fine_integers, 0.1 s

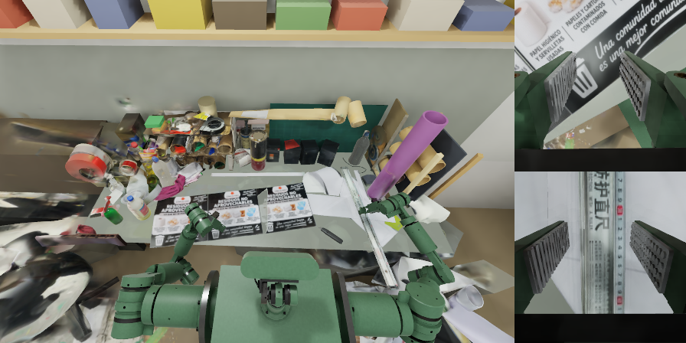R 541 -542 41, 32 3 -95, 11 -99 0, 54. L 401 264 92, 24 -14 -96, -48 -88 1, 39. Camera -90 38 1190, 62 3 -79, 4 -100 -1
54137,-54247,4100,-30800,-1674,-5128,5399,40135,26391,9201,29422,-7576,4067,3889

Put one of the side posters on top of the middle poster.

53591,-54295,6779,-30783,-1595,-5168,5628,40463,20639,8590,28445,-10158,3795,4028
